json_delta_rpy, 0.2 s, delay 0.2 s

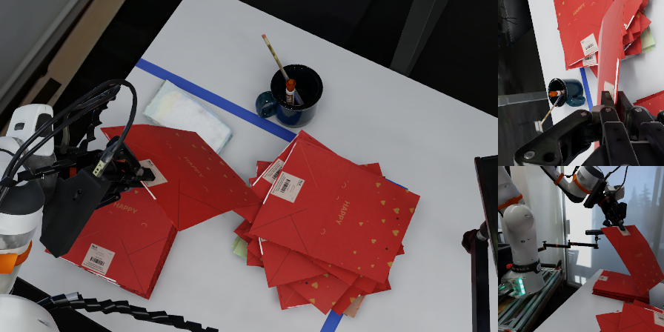R 418 20 329, 34 -64 -69, -54 47 -70, 10. Camera 50 -183 1251, 40 5 -91, 12 -99 0

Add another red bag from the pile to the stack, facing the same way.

{"arm": {"position": {"x": -3.1, "y": 16.4, "z": -10.2}, "rotation": {"roll": 0.1, "pitch": -0.1, "yaw": 3.3}, "grip": 0.00}}
